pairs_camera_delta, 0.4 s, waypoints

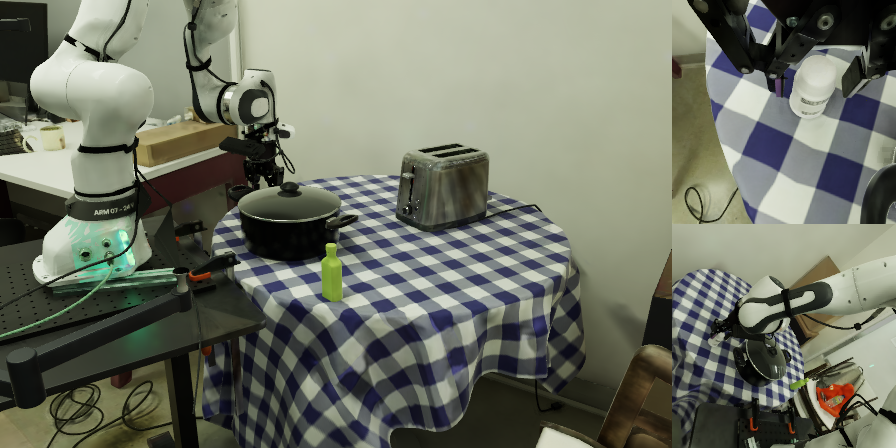R -196 -74 1665, -1 93 37, 78 24 -58, 59. Camera 609, 0 -93 -38

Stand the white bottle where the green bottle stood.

position x=+1 y=+0 z=+1 rotation rx=+0.1 ry=+0.2 rz=-0.5 grip=-59
